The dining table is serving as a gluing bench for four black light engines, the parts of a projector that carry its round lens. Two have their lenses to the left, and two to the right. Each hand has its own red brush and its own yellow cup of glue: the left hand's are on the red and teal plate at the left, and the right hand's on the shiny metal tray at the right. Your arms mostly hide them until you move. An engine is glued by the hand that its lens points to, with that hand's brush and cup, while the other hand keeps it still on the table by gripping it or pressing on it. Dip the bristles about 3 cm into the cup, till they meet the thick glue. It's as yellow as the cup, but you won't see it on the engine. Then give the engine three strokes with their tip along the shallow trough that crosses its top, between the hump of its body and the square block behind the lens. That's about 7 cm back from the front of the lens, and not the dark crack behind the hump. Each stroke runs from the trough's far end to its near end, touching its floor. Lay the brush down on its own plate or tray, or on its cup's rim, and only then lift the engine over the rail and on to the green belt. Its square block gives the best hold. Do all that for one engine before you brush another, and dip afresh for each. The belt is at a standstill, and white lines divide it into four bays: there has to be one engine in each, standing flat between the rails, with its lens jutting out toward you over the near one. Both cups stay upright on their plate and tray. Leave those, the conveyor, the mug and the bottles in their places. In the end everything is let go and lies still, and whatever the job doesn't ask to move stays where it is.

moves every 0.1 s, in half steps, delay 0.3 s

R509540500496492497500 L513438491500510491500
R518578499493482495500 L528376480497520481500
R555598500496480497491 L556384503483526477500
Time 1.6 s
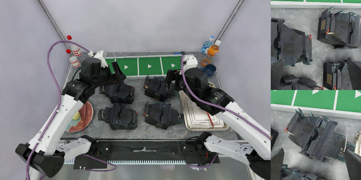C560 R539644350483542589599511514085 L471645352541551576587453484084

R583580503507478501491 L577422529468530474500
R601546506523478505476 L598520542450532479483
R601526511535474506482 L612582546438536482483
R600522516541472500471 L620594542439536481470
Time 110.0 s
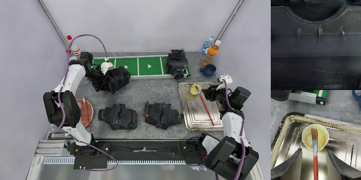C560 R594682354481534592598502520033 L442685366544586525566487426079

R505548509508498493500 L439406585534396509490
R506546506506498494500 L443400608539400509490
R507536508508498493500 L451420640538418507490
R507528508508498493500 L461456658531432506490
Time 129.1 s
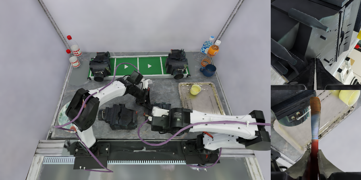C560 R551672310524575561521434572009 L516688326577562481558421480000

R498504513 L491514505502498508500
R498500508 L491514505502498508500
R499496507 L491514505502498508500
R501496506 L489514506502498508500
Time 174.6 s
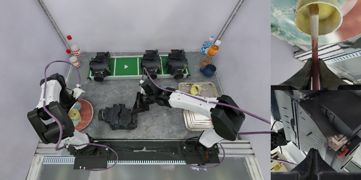C560 R485686322431572505572569499000 L392690320496599485583495444007

R497522506 L506518490
R498520505 L506512490496496497494
R500522504 L504508491496496497494
R502520504 L504478495
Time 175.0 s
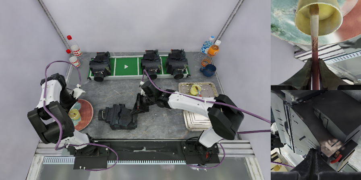C560 R484689322430571505571570499000 L392690320495599485583495444007

R504520503 L503450501499498498494
R505520502 L507422501499502498494
R505520502 L511400494499504498494
R505520502499500494500 L535400481504516500494
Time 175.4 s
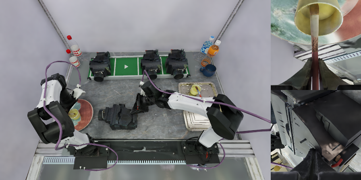C560 R484689323429570506570571500000 L392689320495599484583495444007

R505518502499500494500 L554404470508528502494
R507518501499500494500 L578414464517542507494
R508516498498500492500 L588420466525550512494
R508516498498500492500 L594440467528552514494
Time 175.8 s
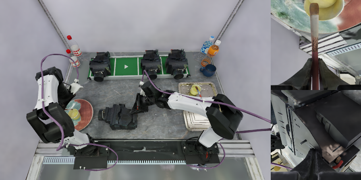C560 R483689323428570506570572500000 L394678323493599488580499440007

R511514499498500492500 L594462467527552517494
R509514500498500492500 L586472474528550519494
R508514498498500492500 L581470481534546520494
R508514498498500492500 L577466488537542518494
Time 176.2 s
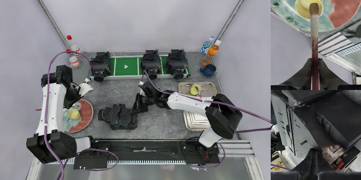C560 R483689323428569506570572500000 L409667320486599509558515420007

R508512498499500494500 L577464495542540518494
R507512501 L575466500543538516494
R507512501 L577470504544536515494
R507512501 L575488507540532510494
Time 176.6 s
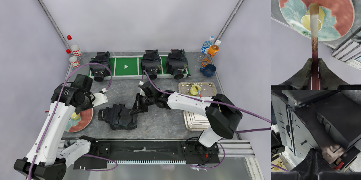C560 R483689323428569506570572500000 L425663317485594530527533409007

R508512498499500494500 L578504510538530507494
R508512498499500494500 L560528511530516502494
R508512498499500494500 L548540513526508497494
R508512498499500494500 L528538514521496493494
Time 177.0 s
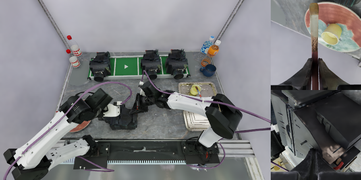C560 R483689323428569506570572500000 L440662316491588547496547412007

R508512498499500494500 L519528515518494490494
R509512500499500494500 L512510514515492490494
R509512500499500494500 L508498514513492491494
R507512501499500494500 L504492512512494493494
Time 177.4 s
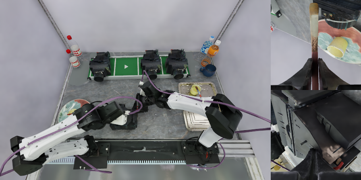C560 R483689323428569506570572500000 L446670315492585552489551415007

R508512498499500494500 L500492509511494494494
R506512499 L498492508510494497494
R506512499 L498492508510494497494
R506512499 L498492508508496498494
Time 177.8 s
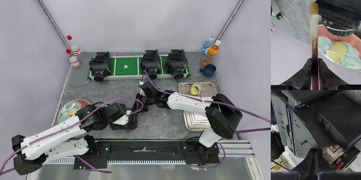C560 R483689323428569506570572500000 L447671316493584554492553416007

R507512501 L498494505505498497494
R508512498499500494500 L499496503
R509512500499500494500
R506512499
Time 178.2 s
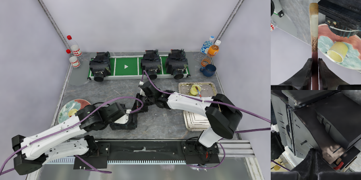C560 R483689323428569506570572500000 L447670317493582556494556417007

R507512501
R506512499
R507512501 L504516503
R506512499 L507530505
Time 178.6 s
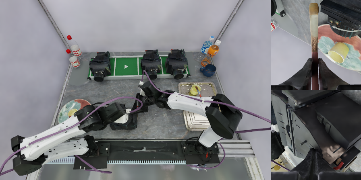C560 R483689323428569506570572500000 L447670317494582557494557418007

R507512501 L507534505
R506512499 L508526507
R507512501 L506518506
R506512499 L505516504
R507512501 L499516498498500501494
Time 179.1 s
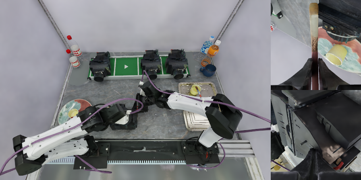C560 R483689323428569506570572500000 L447674317493582557494557418007

R506512499 L497514495
R506512499 L495512487
R506512499 L496514480
R507512501 L494512472499498503494
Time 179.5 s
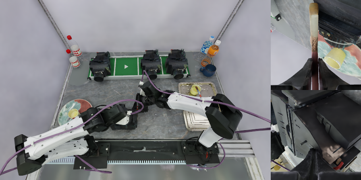C560 R483689323428569506570572500000 L447676317493582557494557418007

R509512500499500494500 L493510465
R507512501 L489510458493496504494
R506512499 L483510457490496503494
R506512499 L481510453490494503494
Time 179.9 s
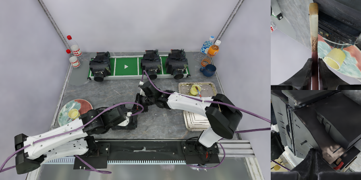C560 R483689323428569506570572500000 L448677316494580560494560420007

R506512499 L480510450488496504494
R507512501 L478510446488496504494
R507512501 L478508446488494504494
R507512501 L478508446488494504494
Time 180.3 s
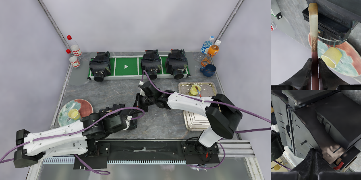C560 R483689323428569506570572500000 L448677311495579561494561421007

R506512499 L479510448488492504493
R506512499 L480508451487492505493
R506512499 L480506454488492502493
R507512501 L484504458487492505493
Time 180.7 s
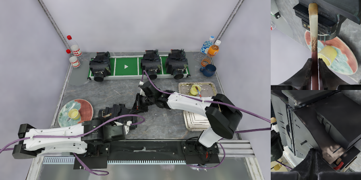C560 R483689323428569506570572500000 L448677305497578562494562422007

R506512499 L488500461487494505493
R507512501 L494490469486494499493
R506512499 L499478473485494492493
R507512501 L497472479484496484493
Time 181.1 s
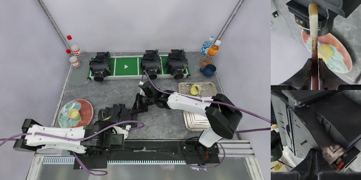C560 R483689323428569506570572500000 L447677302497577563494563423007

R507512501 L495470487489498479493
R507512501 L486462496492500477493
R506512499 L481456503494500476493
R506512499 L488448511496502488493
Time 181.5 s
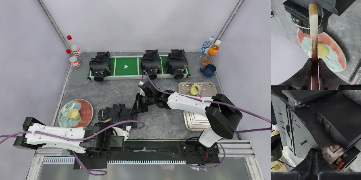C560 R483689323428569506570572500000 L449675299502580560499560420007

R506512499 L490444519498504505493
R507512501 L501454531499506528493
R507512501 L515466540497508545494
R507512501 L512482552496508543494
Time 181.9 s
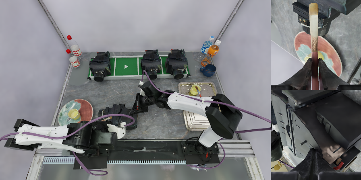C560 R483689323428569506570572500000 L447669301513579559510559420007

R506512499 L513490561494510531494
R506512499 L506498561494510515494
R506512499 L505504554496512505494
R507512501 L507514542496514505494
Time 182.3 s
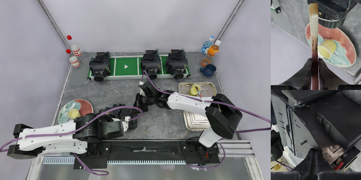C560 R483689323428569506570572500000 L448667308493581559499559419007

R507512501 L506524533494514506494
R507512501499500494500 L507524521494512506494
R506512499 L508518514494510501494
R506512499 L508510507496508500494
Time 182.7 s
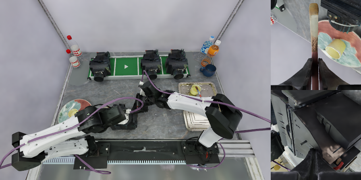C560 R483689323428569506570572500000 L447668315492580559498559419007

R506512499 L506506503495506498494
R507512501 L504504500496504500494
R507512501 L504504498496504500494
R507512501 L501504497496504500494
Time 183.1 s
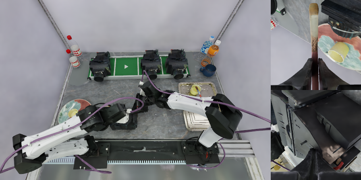C560 R483689323428569506570572500000 L447670317492581559495559419007

R506512499 L501504497496504500494
R506512499 L501504497
R506512499 L501504497
R507512501
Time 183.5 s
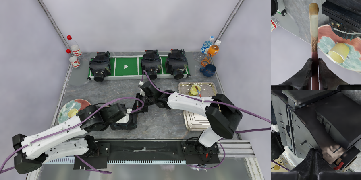C560 R483689323428569506570572500000 L447670317493581558494558419007

R507512501
R507512501
R506512499
R506512499
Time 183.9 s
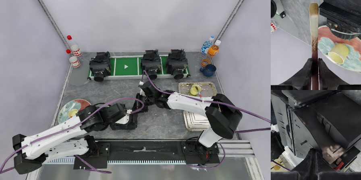C560 R483689323428569505570572500000 L448671317493582557493557418007

R506512499 L501510502
R507512501 L502522504
R507512501 L503526505
R507512501 L503522505
R506512499 L503516505
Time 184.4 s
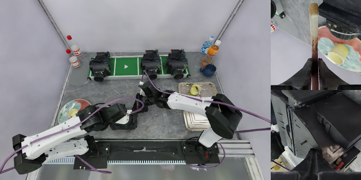C560 R483689323428569505570572500000 L447672317493582557493557418007

R506512499 L504514503
R506512499 L501514497500500500494
R507512501 L499514494
R507512501 L500512487
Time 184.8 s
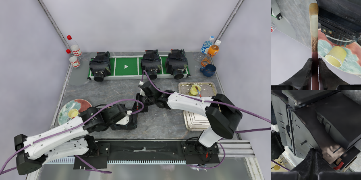C560 R483689323428569505570572500000 L447676317493582557493557418007

R507512501 L497514479
R506512499 L496512472500498500494
R506512499 L494510464
R506512499 L491510457494496501493
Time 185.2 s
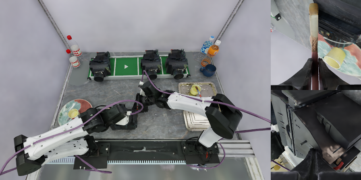C560 R483689323428569505570572500000 L447677317493581558494558419007

R507512501 L489510454495494503493
R507512501 L485510451493494504493
R507512501 L483510448493494504493
R506512499 L480510447492492502493
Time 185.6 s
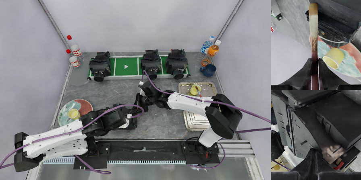C560 R483689323428569505570572500000 L447677314494580560493560420007

R506512499 L480508447492492502493
R506512499 L481508449492492502493
R507512501 L482506450490492503494
R507512501 L483506452490492503494
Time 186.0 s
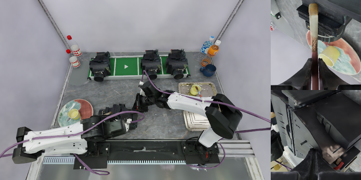C560 R483689323428569505570572500000 L447677308496579561493561421007

R507512501 L484506454490492503494
R506512499 L489502458490492503494
R506512499 L491500459489494501494
R506512499 L497490465488492495493
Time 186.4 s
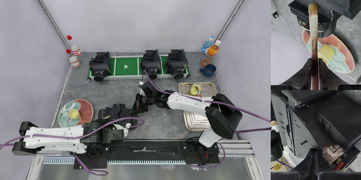C560 R483689323428569505570572500000 L447677303497578562494562422007

R507512501 L504480470488494491494
R507512501 L502474478488494477494
R507512501 L498468488490496469493
R506512499 L495460498494498469493
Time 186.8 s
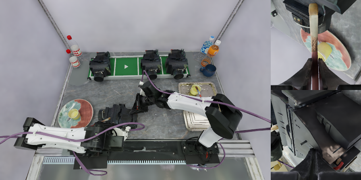C560 R483689323428569505570572500000 L447677300497580560495560420007

R506512499 L494452506498500471493
R506512499 L494444515502502487493
R507512501 L495440523
R507512501 L506450536504504525494
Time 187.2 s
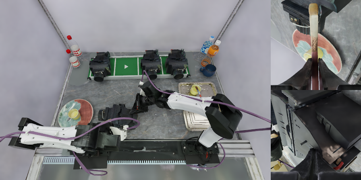C560 R483689323428569505570572501000 L447673299511582557506556418007

R507512501 L518460545503508544494
R506512499 L519478556501508545494
R506512499 L517488566499510532494
R507512501 L509494563500510513494
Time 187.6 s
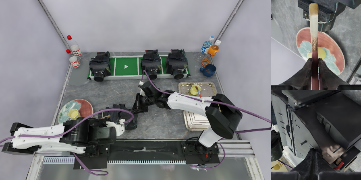C560 R483689323428569505570572501000 L446667303506581558506558418007

R507512501 L506498558502510504494
R507512501 L509508545502512504494
R506512499 L508520536500510504494
R506512499 L509520525500510504494
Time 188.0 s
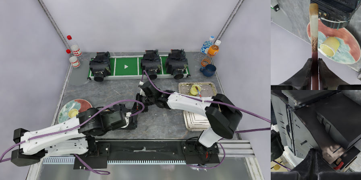C560 R483689323428569505570572501000 L447667312493582557499557418007

R507512501 L509514516501508502494
R507512501 L509506509502506499494
R507512501 L507502505
R506512499 L504500503
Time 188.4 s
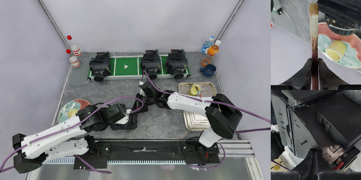C560 R483689323428569505570572501000 L447670316492582556495556417007

R506512499
R506512499
R507512501
R507512501
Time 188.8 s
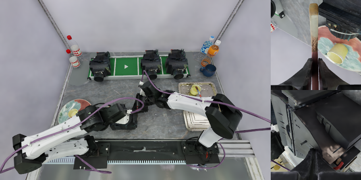C560 R483689323428569505570572501000 L448671317493582557494557418007

R507512501
R506512499
R506512499
R507512501
R507512501
R507512501
R506512499 L501510502
R506512499 L503522505
R506512499 L503526505
R507512501 L503522505
R507512501 L505516504
R507512501499500494500 L504514503
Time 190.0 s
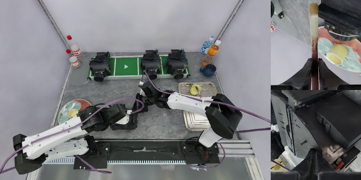C560 R483689323428569505570572501000 L447674317492582557494556418007

R507512501 L501514497502500499494
R506512499 L499514494
R506512499 L500512487
R506512499 L498512480
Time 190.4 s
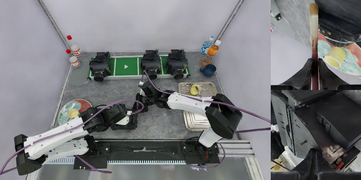C560 R483689323428569505570572501000 L447676317493582557494556418007

R507512501 L496512472499496503494
R507512501 L494510464
R507512501 L491510457495496503493
R506512499 L487510455493494504493
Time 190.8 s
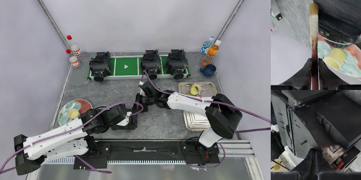C560 R483689323428569505570572501000 L447677316493580559494559419007

R506512499 L485510451492494502493
R506512499 L483510448492494502493
R507512501 L482508446492494502493
R507512501 L482508446492494502493
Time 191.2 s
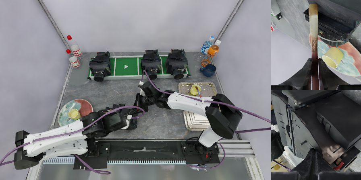C560 R483689323428569505570572501000 L448677312494579561494560420007

R507512501 L480508447490492503493
R506512499 L481508449490492503493
R506512499 L483506452490492503494
R506512499 L486506453489492501493
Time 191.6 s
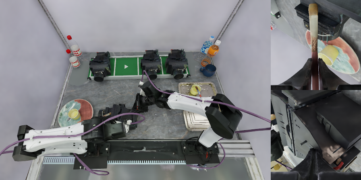C560 R483689323428569505570572501000 L447677307496579562493561421007

R507512501 L489506458490492503494
R507512501 L492506461489494501493
R507512501 L492504468489494501494
R506512499 L492504473488494499493
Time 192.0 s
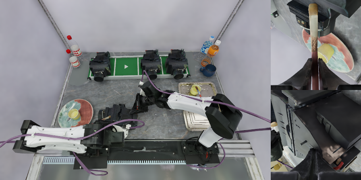C560 R483689323428569505570572501000 L447677302496578562493562422007

R506512499 L494504476488494499494
R506512499 L495504478488494502494
R507512501 L496504480488496502494
R507512501 L494504481488496502494
